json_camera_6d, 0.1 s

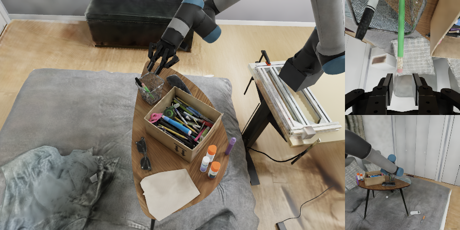R -70 -176 828, -52 85 6, 82 52 -24, 24. Camera 783, 0 -57 -82
{"arm": {"position": [-0.070, -0.176, 0.828], "rotation": [0.237, 0.080, 0.968, 0.819, 0.520, -0.243], "gripper": 0.024}}

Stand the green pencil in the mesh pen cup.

{"arm": {"position": [-0.066, -0.190, 0.816], "rotation": [0.234, 0.081, 0.969, 0.819, 0.521, -0.242], "gripper": 0.024}}
